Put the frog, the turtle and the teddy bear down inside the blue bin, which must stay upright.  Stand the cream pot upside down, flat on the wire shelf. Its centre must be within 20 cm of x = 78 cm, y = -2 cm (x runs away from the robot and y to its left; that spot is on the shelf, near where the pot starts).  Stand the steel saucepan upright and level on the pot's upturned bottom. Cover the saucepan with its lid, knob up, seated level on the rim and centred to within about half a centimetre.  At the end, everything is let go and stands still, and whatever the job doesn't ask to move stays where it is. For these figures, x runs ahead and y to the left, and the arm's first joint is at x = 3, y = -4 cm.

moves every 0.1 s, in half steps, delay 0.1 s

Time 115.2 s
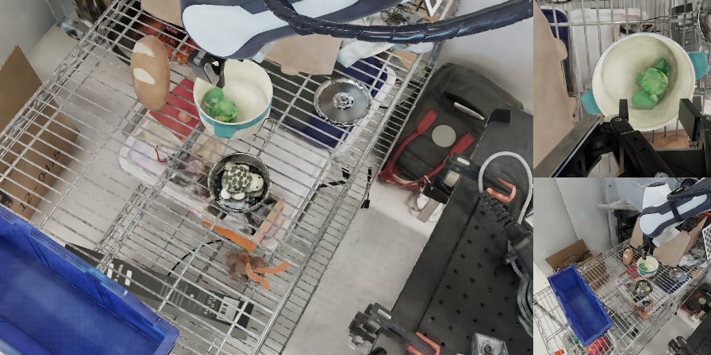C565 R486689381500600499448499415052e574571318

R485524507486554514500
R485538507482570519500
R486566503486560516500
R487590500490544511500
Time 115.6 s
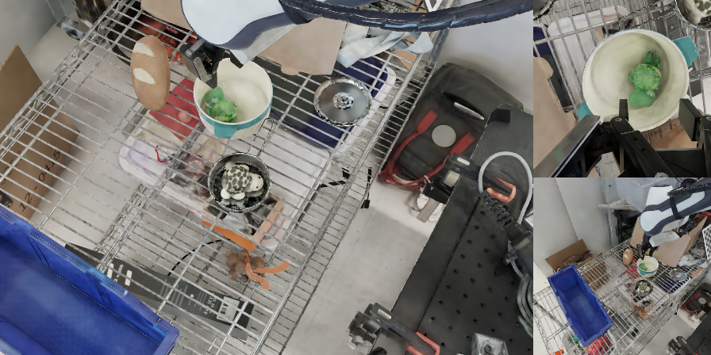C565 R485692381493599493428490431052e574573320

R488602493495526507500
R482606491499514504500
R481584493501506504500
R484562498
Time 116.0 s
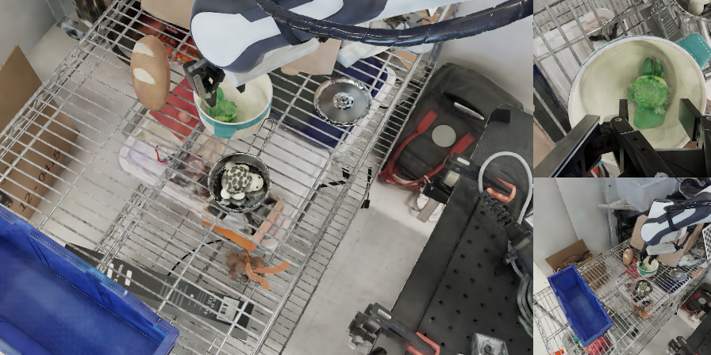C565 R484706380489599490420485442052e572580323

R494540498
R502524494
R503512497
R503504497
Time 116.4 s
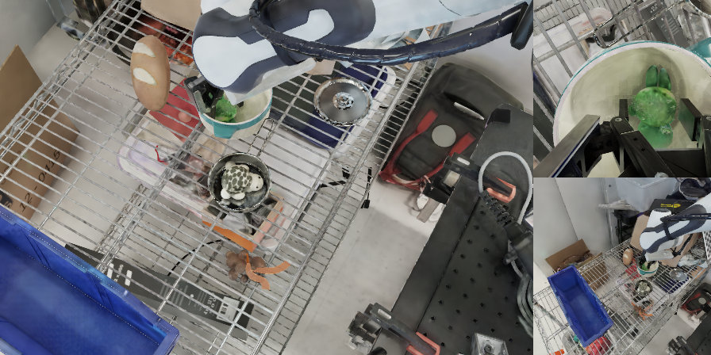C565 R483713379488599490419484443052e571585324

R503502497
R503500497
R503500497
R505500498
R506502496
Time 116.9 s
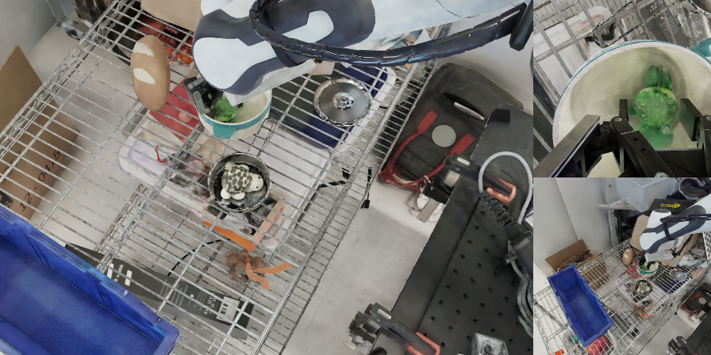C565 R483714379487599490419484443052e571585324

R506500496
R506498496
R506496496
R506494496
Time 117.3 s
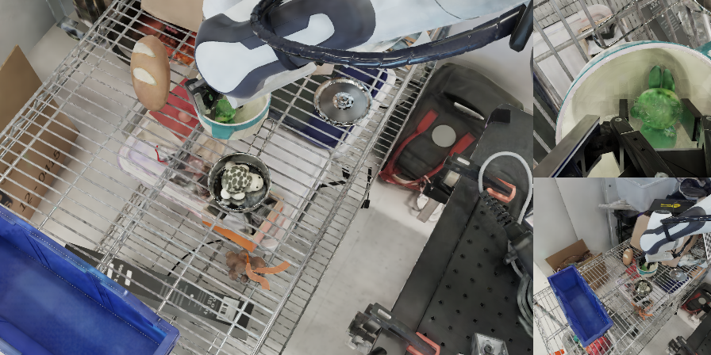C565 R483715379487599491419484443052e571585324

R504494495
R503494497
R500494500
R500496500
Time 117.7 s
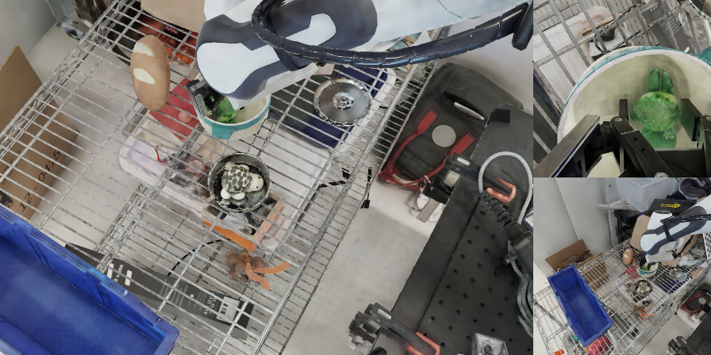C565 R484714378487599491419484443052e571584323

hold
hold
hold
hold
R499502502501500498460
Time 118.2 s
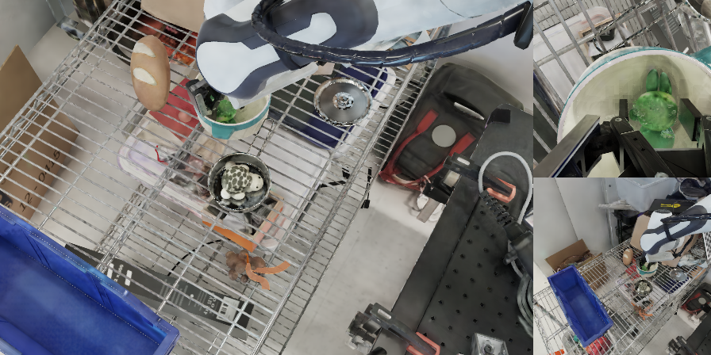C565 R484714378487599491419484443052e571584323

R499500502501500498460
R499500502501500498460
R501500504501500498461
R501500504501500498466
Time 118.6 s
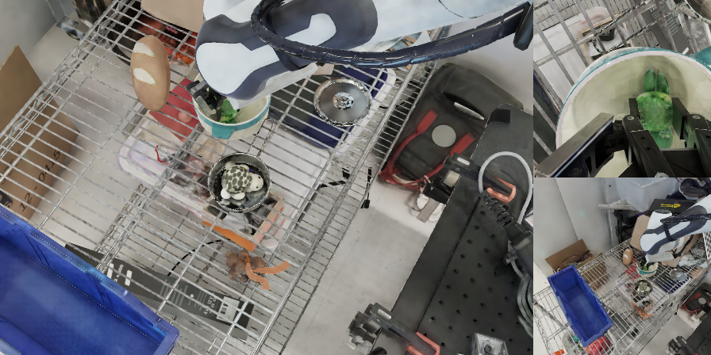C565 R484714378487599491420484443035e571584323

R501500504500500500466
R499500502500500500466
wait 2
R510476497
R522454493
R524420492500498500490
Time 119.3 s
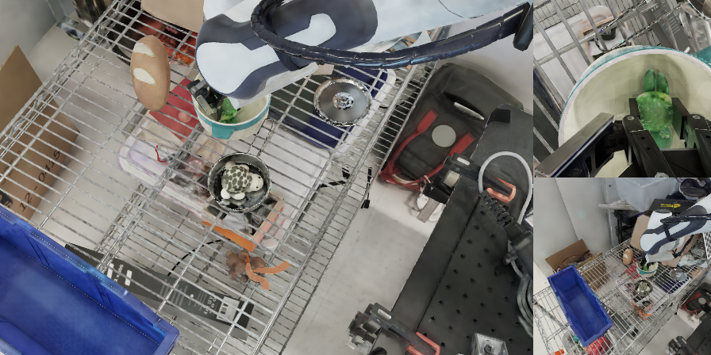C565 R484713379487599491420484443035e571583323

R526396486500494500490
R515392465502482501490
R503402444506470502490
R481420406511446504490
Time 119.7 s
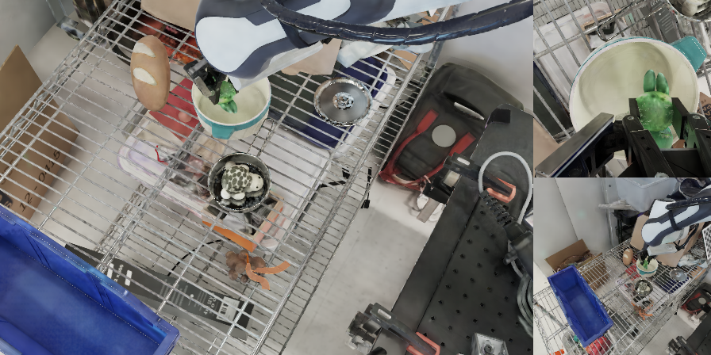C565 R483700379485599493422484440034e574574320

R461434373519428505490
R443440350525412507490
R432440340531402509490
R429436336535398510490
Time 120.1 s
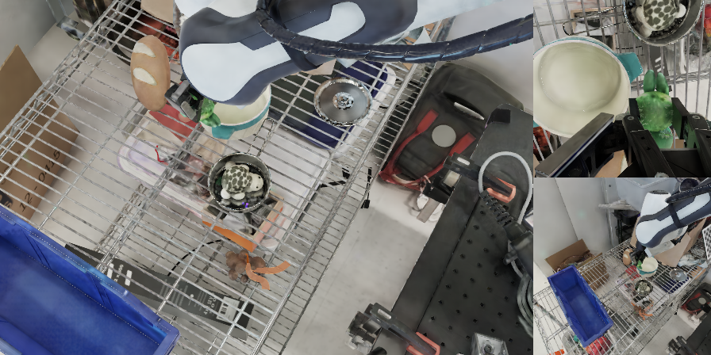C565 R475689362484599495448488416034e575565313

R427434342537396509490
R426436346538396507490
R423440347540396506490
R416452349541396504490
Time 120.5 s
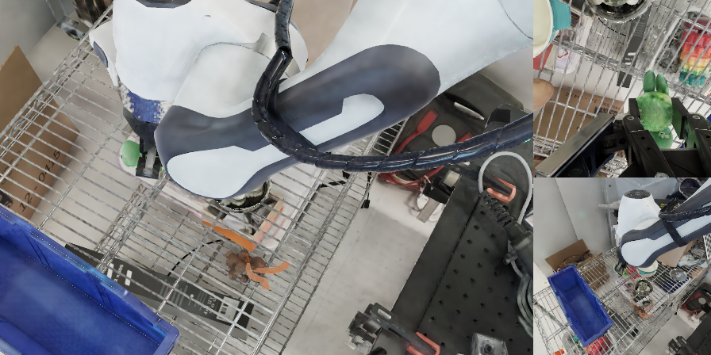C565 R462680337481598503497503400034e573560303

R412462347541396504490
R397476350540398502490
R380484355540400500490
R378500378537412498490
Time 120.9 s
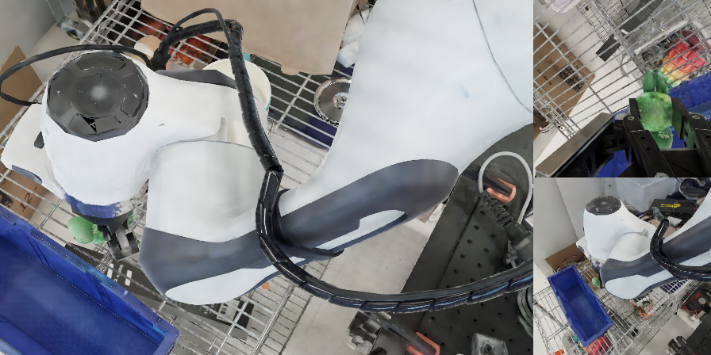C565 R450674312477597511547522414034e570559294

R385520399533424497490
R400552436525442496490
R410576466520458497490
R417610500513474498490
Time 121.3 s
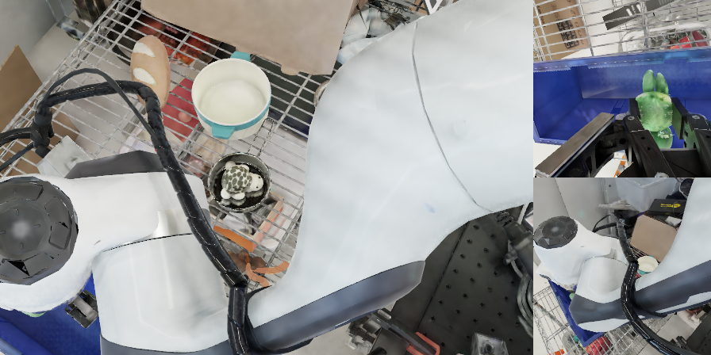C565 R437675295473595516574532441034e563566287

R422636523509484499490
R424650534506492500490
R424656539506496502490
R433630533505496504490
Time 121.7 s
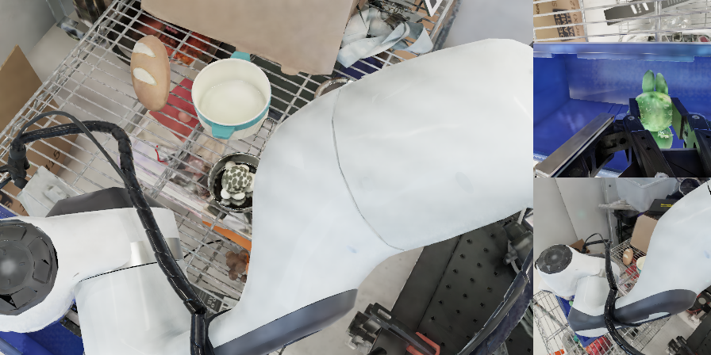C565 R430692296474595517580531448034e556581287

R440606525504498506490
R458570517504498506490
R474546512502498505468
R482524508502498505468
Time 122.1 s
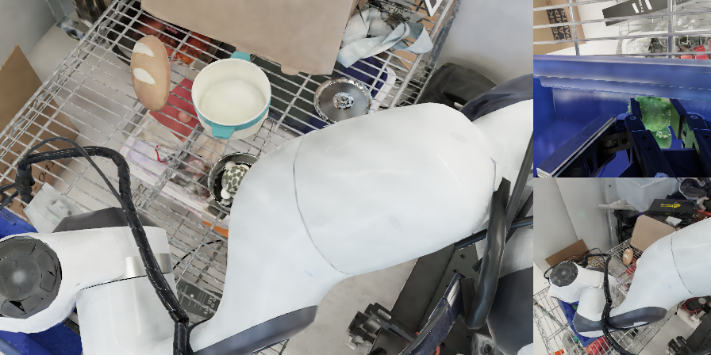C565 R426708298474595517580531448032e551597287

R484510509502498505468
R484504509502498505490
R485504507502498505490
R485506507
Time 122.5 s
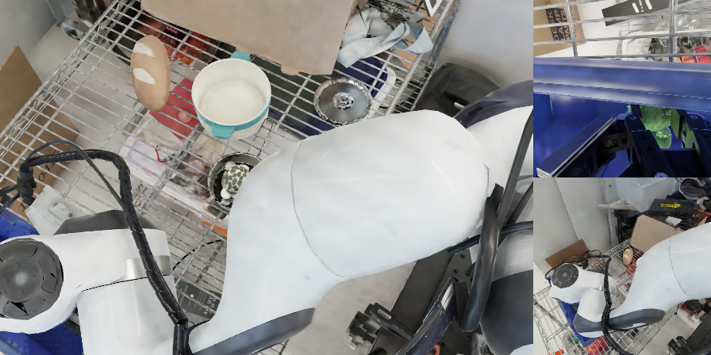C565 R426709299474595517580532449032e551600287

R487508506
R490508505
R493506502
R496502501
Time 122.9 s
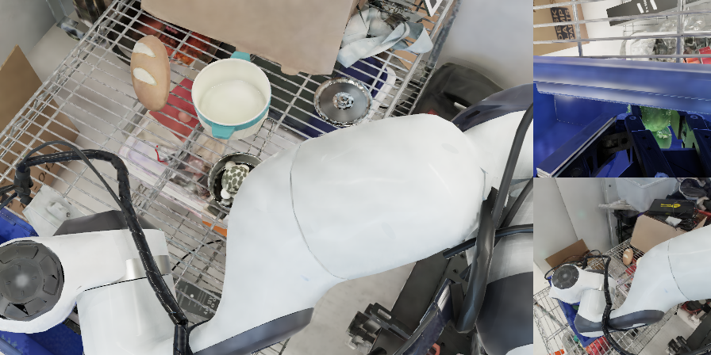C565 R424710300472594518580533450032e551601287

hold
hold
hold
hold
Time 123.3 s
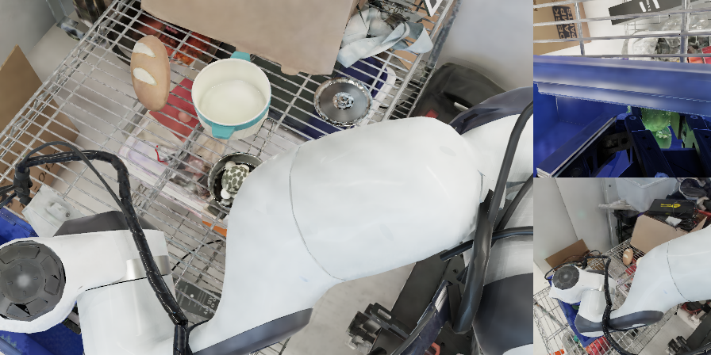C565 R423710300471594519580534450032e551602287

R503500499
R503500497
R503500497
R503500497
R504500499
R504500499
R504500499
R504500499
R504500499
R504500499
R504500499
R504500499
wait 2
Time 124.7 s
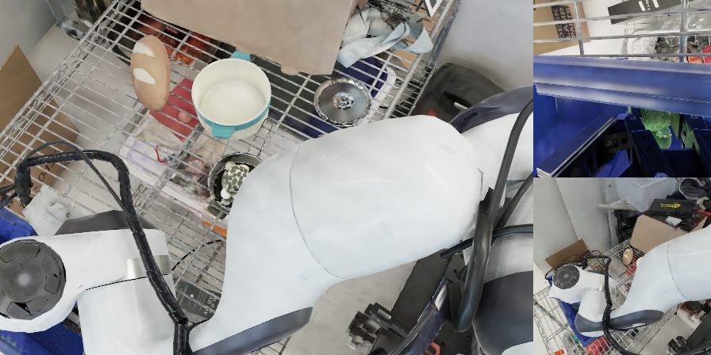C565 R424710300471594518580534450032e551602287

hold
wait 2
R500498500500500500527
R500498500500500500527
R502498501500500500527
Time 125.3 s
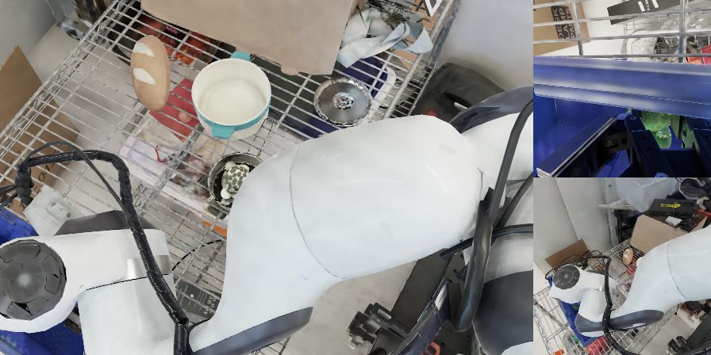C565 R424710300472594518579534449035e551602287

R502498501500500500520
R517480495500500500511
R531462490
R542428483
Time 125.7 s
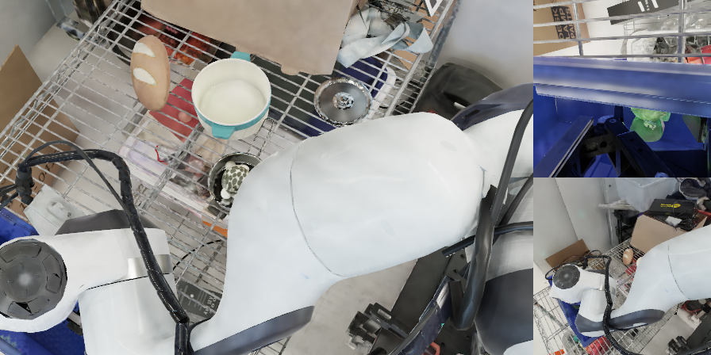C565 R424709299471594518579534449059e551600287

R550396480
R557370478
R562358475
R572372490497508497500
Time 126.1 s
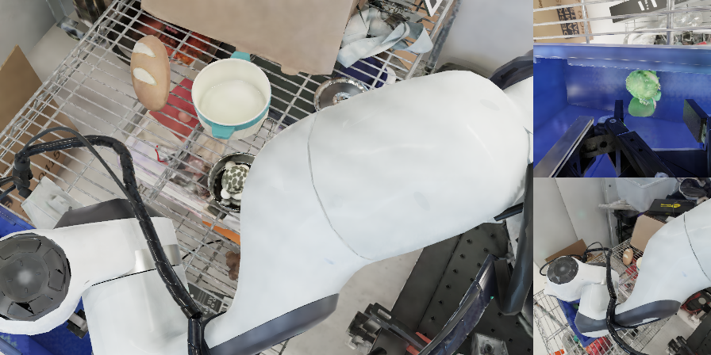C565 R428696296470594518579535449059e554585288

R579394505495516496500
R586430533488530493500
R589458555482542491500
R595484583474560491500
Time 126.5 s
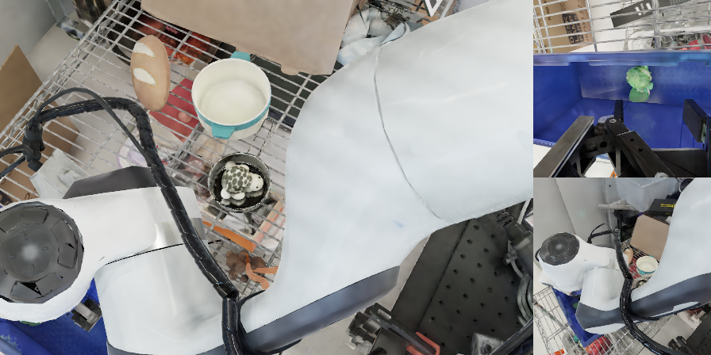C565 R436680297471594518574534442059e562569288

R601500604469572491500
R612520615467582490500
R622534616468588489500
R627548614471592487500
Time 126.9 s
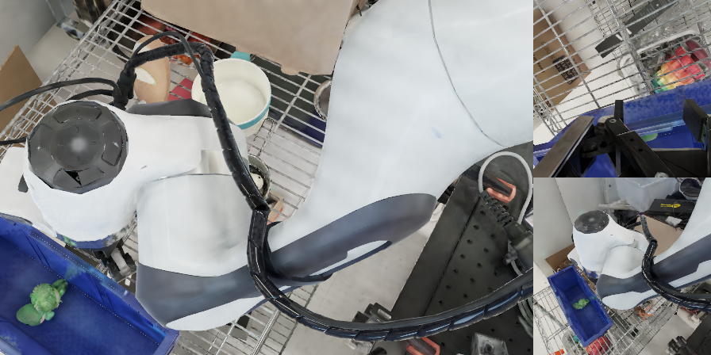C565 R451680313480597513550522416059e568562295

R628556610472594488500
R625560607475594487500
R623562606476594485500
R610556595479586486500
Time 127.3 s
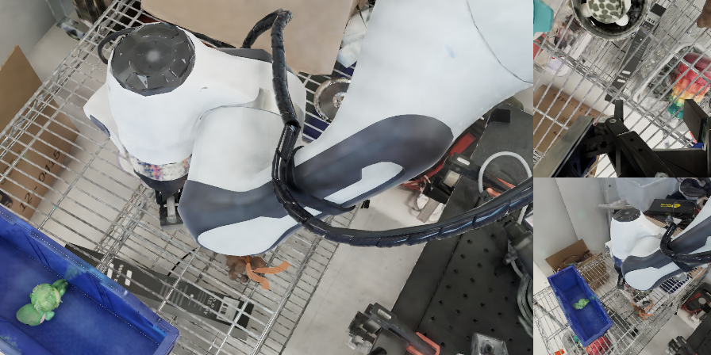C565 R471690332491599507507508401059e572560301

R597548586483578488500
R575536557487560489500
R558526534490544492500
R528514510493526495500
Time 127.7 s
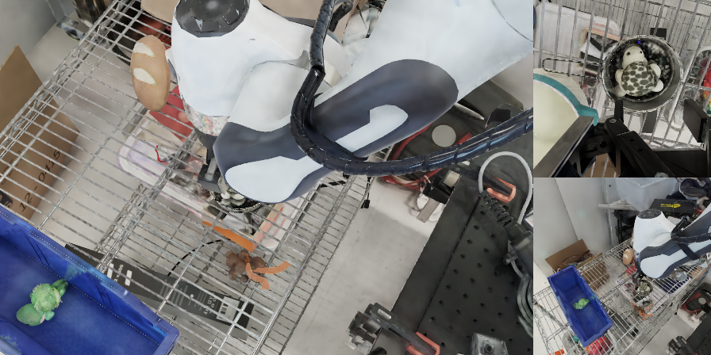C565 R488698346499600503470502405059e575560306

R507504498494514498500
R491496495496508499500
R486492497
R485492499
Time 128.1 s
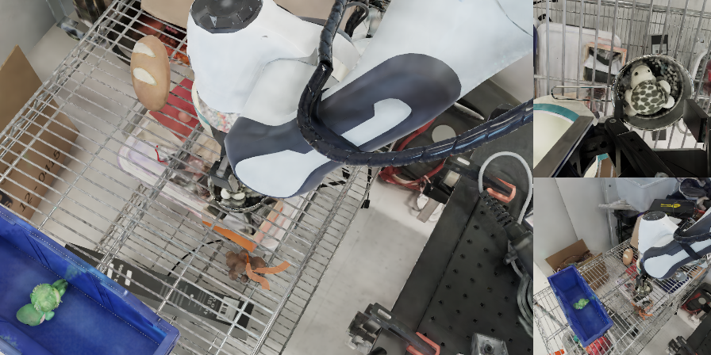C565 R492700346501600501463501407059e575560307

R485492499
R485494499
R487496500
R490498503
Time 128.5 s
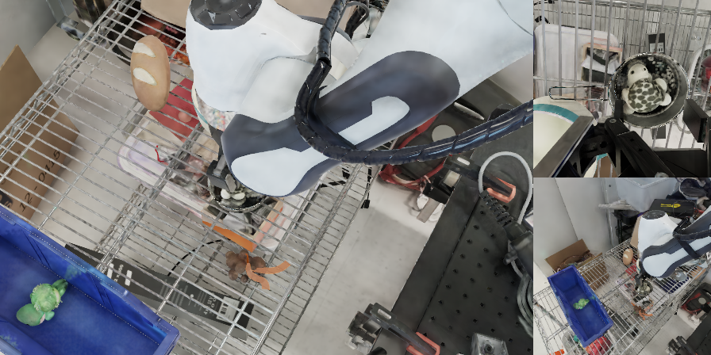C565 R491699346500600500461500408059e575559307

R494502506
R496504505
R498506506
R499508504
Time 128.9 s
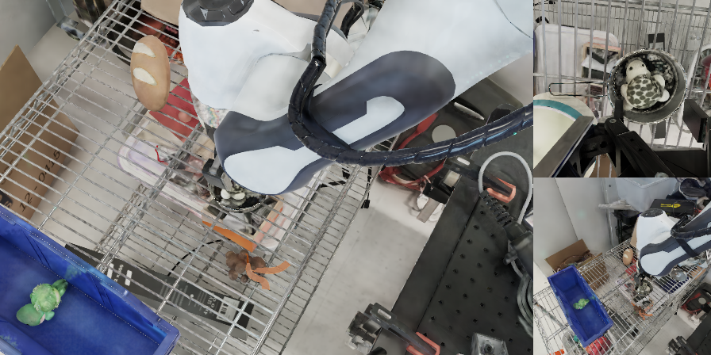C565 R491698346501600500461500408059e575559306

R497508501
R497508501
R497506501
R497504501
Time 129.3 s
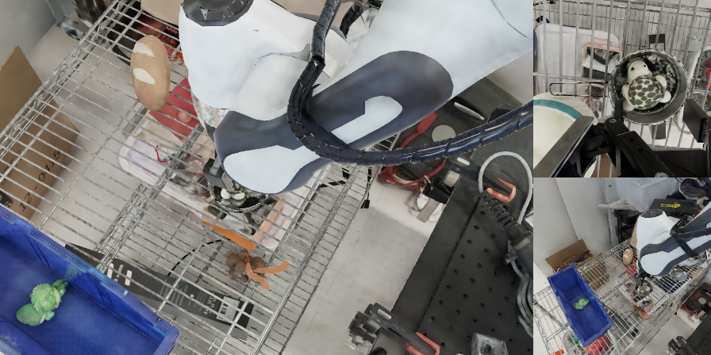C565 R491699346501600500462500408059e574560306

hold
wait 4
R491520501499504502500
R483540505499508502500
R483566505499510502500
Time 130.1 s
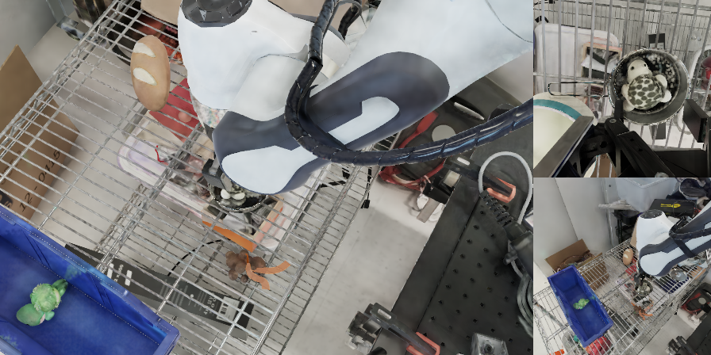C565 R490700346501600500461500408059e574561307

R486584503501510503500
R488580504503510503500
R490570503503508503500
R490550505504506501500
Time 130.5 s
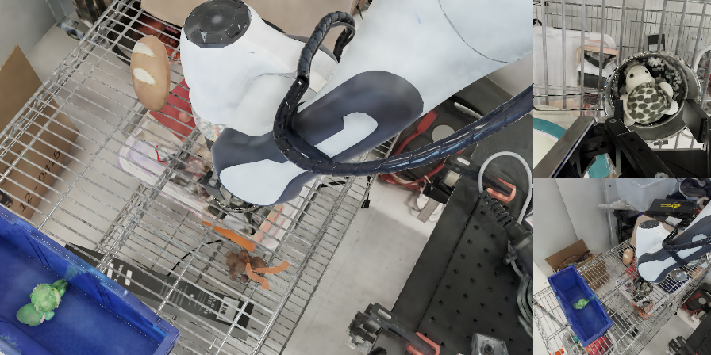C565 R490710346501600498459499409059e570567308

R487536506504504501500
R492524504506504502500
R500520500505504504500
R503514499505504504500
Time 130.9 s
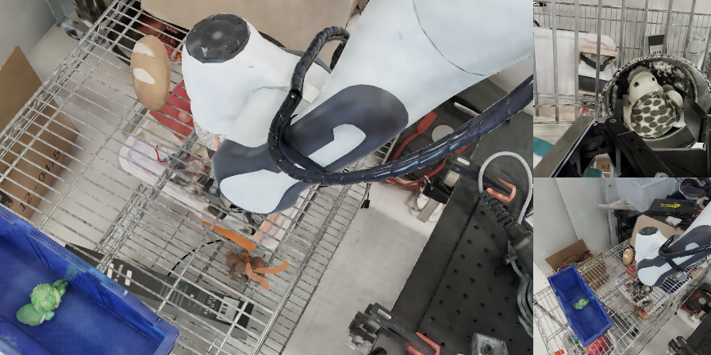C565 R490715346501600498459499409059e568571310

R503510499504504501500
R504506499504504501500
R502502501504504501500
R502502501504504501500
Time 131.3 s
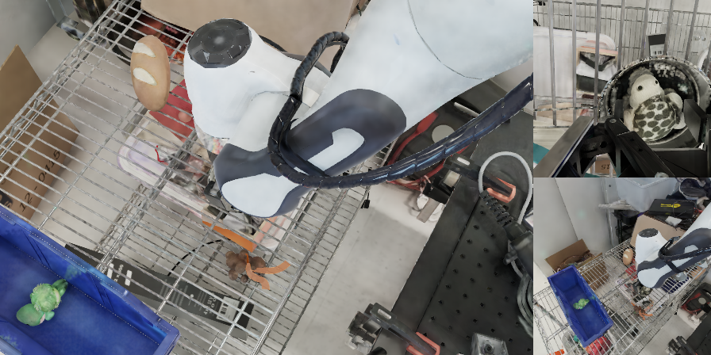C565 R490717346501600498459499409059e568572310

R502502501504504501500
hold
R504502499
R505502498
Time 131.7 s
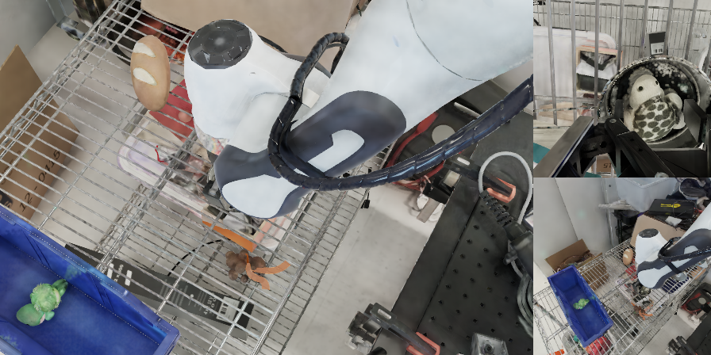C565 R489717346500600499458499409059e568572309

R505500498
R504500499
R502498501
R502496501
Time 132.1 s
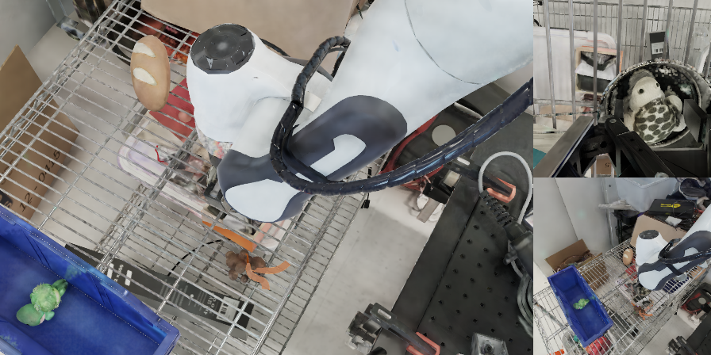C565 R490717346500600500457500410059e567572309

R502496501
R502496501
R502496501
R502496501
R502496501
R502496501
R502496501
R502496501
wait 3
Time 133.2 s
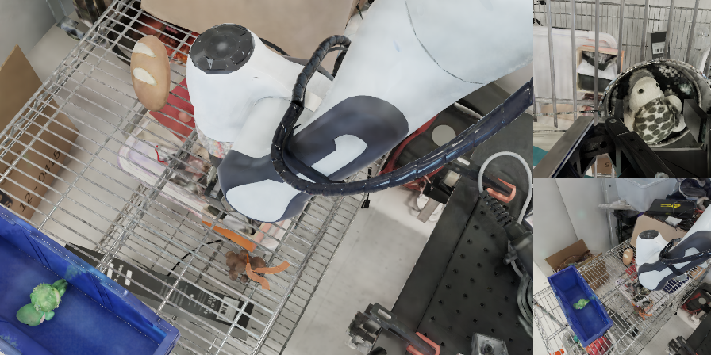C565 R490717346500600500457500410059e568572309

hold
R501500498500500500460
R500500500500500500460
R500500500500500500460
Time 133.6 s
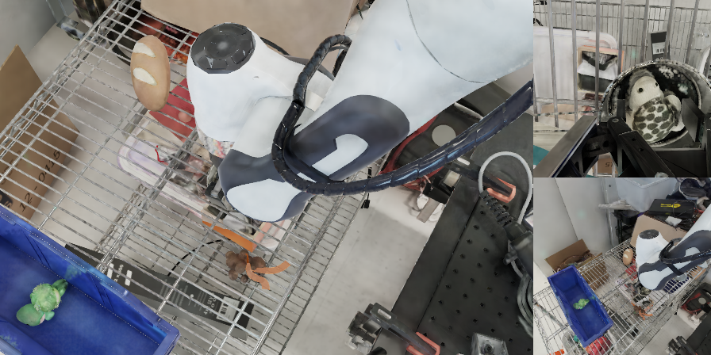C565 R490717346500600500457500410051e568571309

R500500500500500500460
R503506497498500499460
R503508499498500499460
R501506498500502500460
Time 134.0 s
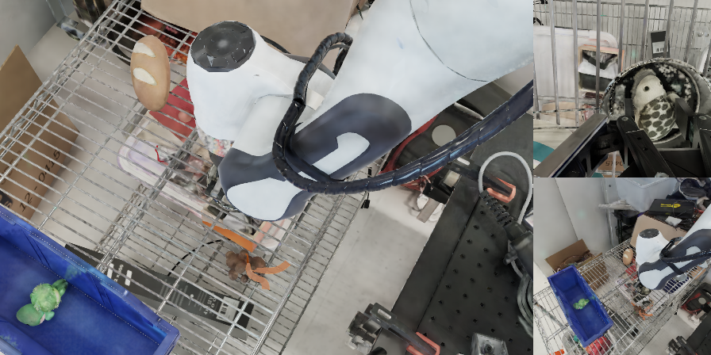C565 R490716346500600500457500409043e568571309

R501506498
R501506498
R501506498
R509486493
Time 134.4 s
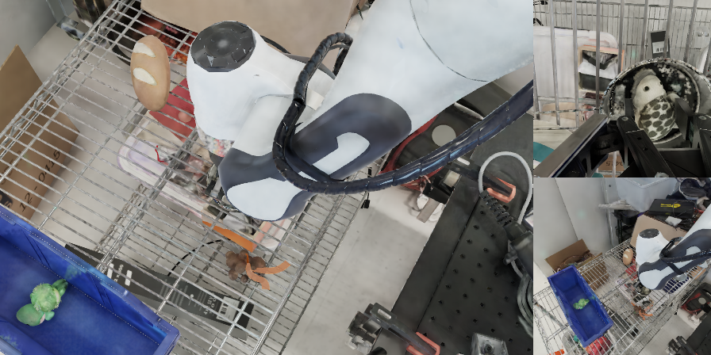C565 R490716346500600500457500410042e568570309

R517464487500498500490
R507430475500488500490
R491398467501478503490
R461376442502456505490
R442368418502438505490
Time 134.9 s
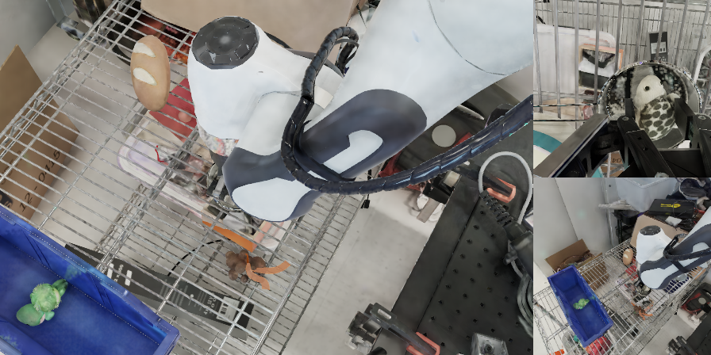C565 R490709344499600501462501408042e570566307

R428366398505420504490
R420370386508410503490
R413382382509406503490
R405392381512404502490
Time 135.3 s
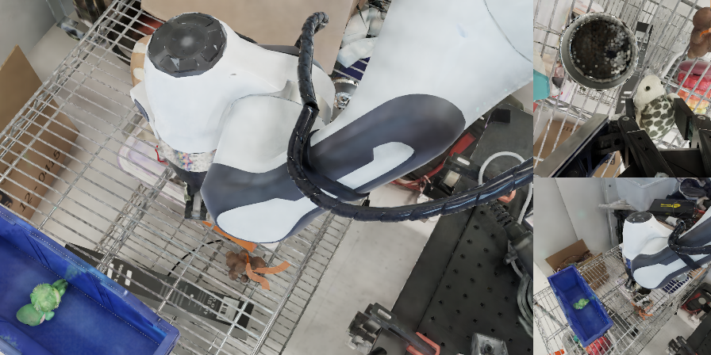C565 R478691329495600503498503400041e574558302

R393414383514404503490
R381432383515402501490
R362456382515404501490
R343476382515406501490
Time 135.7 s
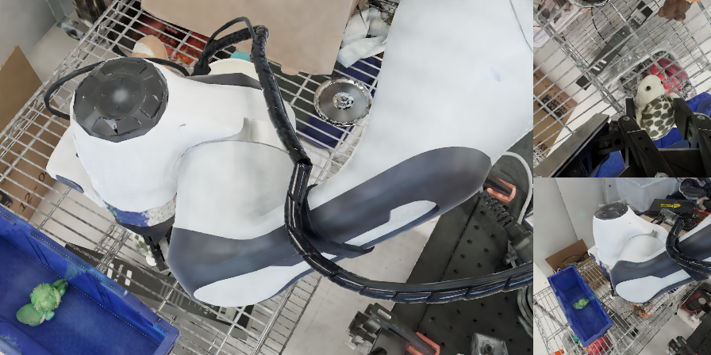C565 R465679310490599506544510411040e574555295

R348502397513420500490
R358524411511430500490
R383554441509448499490
R403576463507460498490
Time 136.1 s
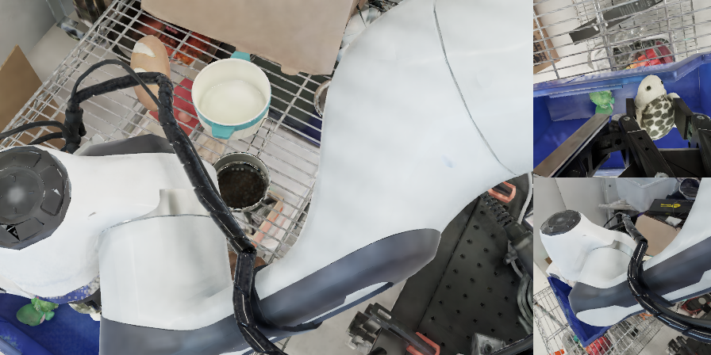C565 R448677293486599509575516435040e566563291

R421610489504474499490
R435636504503484499490
R440650514502490501490
R438654518501494503490
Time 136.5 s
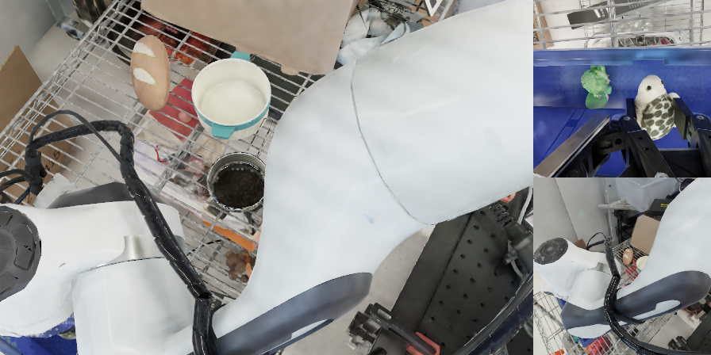C565 R441692290488599509582515445039e558577290

R442628513501494504490
R446600508500494506490
R458564504502494507490
R471538503502496507490
